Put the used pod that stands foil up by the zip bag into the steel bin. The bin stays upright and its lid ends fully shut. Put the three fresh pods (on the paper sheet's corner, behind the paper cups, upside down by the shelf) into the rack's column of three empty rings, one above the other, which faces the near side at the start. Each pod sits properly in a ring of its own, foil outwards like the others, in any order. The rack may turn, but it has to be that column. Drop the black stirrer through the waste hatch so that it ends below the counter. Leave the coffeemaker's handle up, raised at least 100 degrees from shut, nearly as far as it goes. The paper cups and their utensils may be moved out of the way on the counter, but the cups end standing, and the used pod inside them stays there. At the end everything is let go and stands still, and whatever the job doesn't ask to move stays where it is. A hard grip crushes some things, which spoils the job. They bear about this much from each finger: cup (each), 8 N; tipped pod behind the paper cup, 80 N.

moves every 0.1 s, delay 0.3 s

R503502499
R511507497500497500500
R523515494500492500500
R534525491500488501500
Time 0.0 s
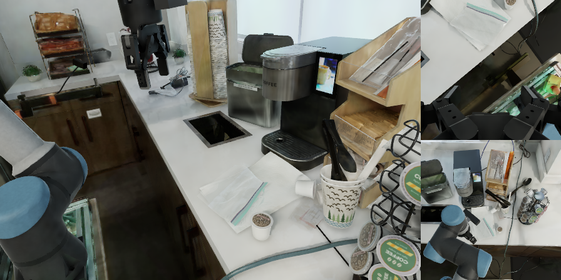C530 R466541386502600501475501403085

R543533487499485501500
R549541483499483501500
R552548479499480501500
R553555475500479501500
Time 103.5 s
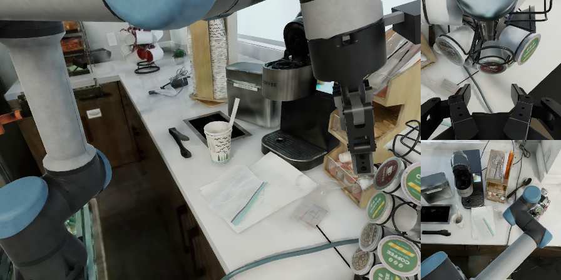C530 R545553323525597492468500405058

R500504504
R502515514499498498500
R503530530499496495500
R502544544498494493500
R498552555499493491500
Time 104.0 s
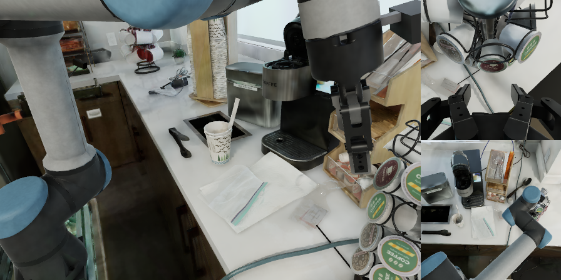C530 R545554324525597492469500405058

R492555561499492491500
R485552561500492490500
R481545555500492492500
R480535545500494493500
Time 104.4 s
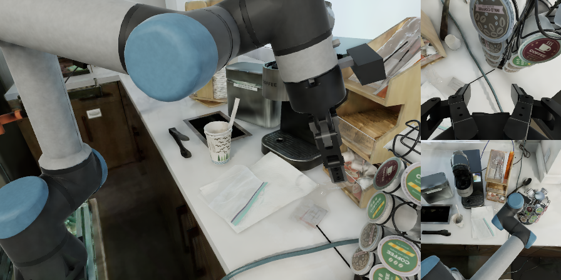C530 R544570340534594493476501403058

R486522529500496496500
R493509514500498497500
R499501503
R500499501
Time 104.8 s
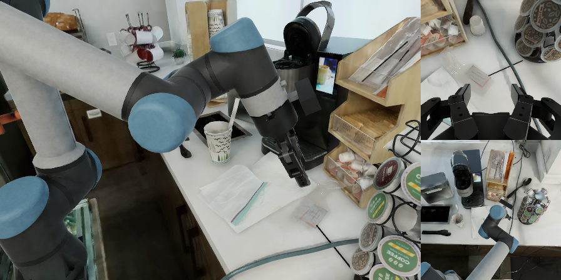C530 R538585359543590496485503401058

hold
hold
R507501500500499499500
R527506499500496496500
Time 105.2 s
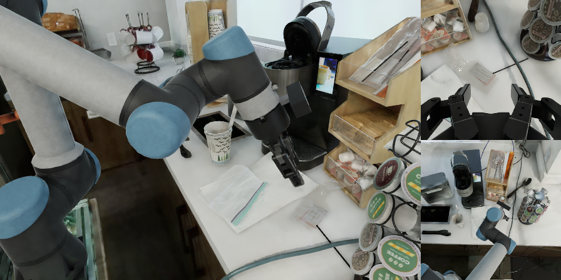C530 R537586361545589497486504401058

R552513498500492491500
R573522497499489487500
R582529496499487485500
R581535495498486484500
R571536495498487485500
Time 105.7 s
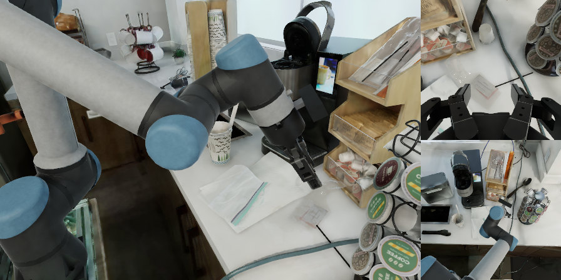C530 R549589361551586500492504400058

R554533496497489487500
R534523497498493492500
R515512498499497496500
R504504498
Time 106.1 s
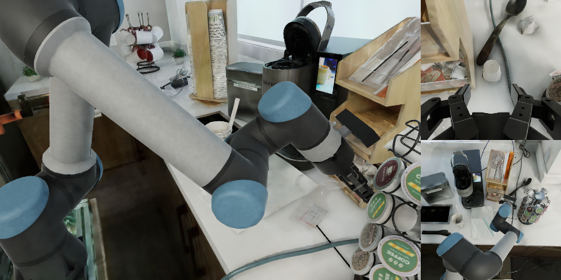C530 R576601360566574508510502401058

R501501498
R501501498
hold
R501502499
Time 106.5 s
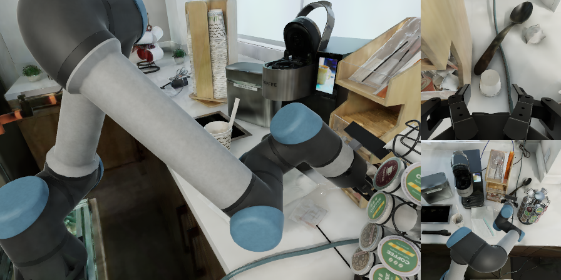C530 R582605360570571510514500401058

hold
hold
hold
hold
R502505501500498500489
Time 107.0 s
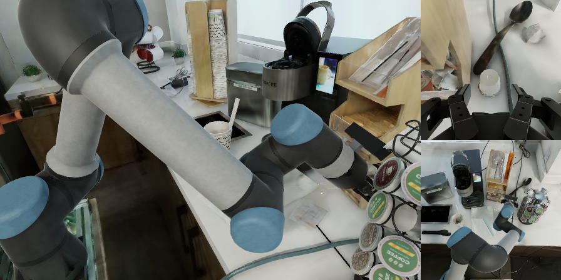C530 R582606359570571510514500401058

R504511503500497500489
R504513503500496500490
R506513503500494500500
R507512502500492500500
R507510501500492500500
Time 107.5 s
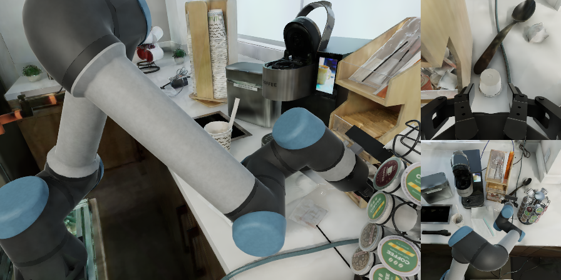C530 R582607360569571512516500401047

R508509499500492500500
R510509499500490500500
R509509499500490500500
R509509500500494500500
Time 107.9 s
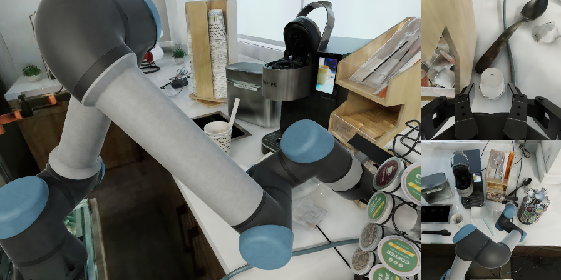C530 R585612360568571517524500403047

R509510501
R511511502
R506507502500500500460
R503503502500500500460
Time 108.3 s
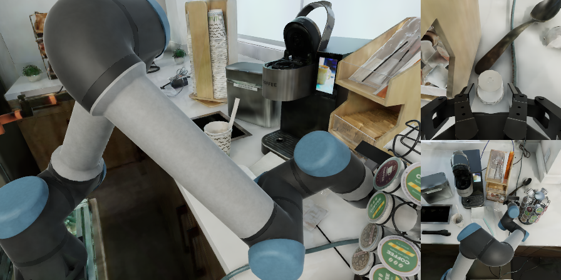C530 R588615360566571524534500406047

R500500502500500500460
R500500502500500500468
R500500502500500500468
R500500502500500500468
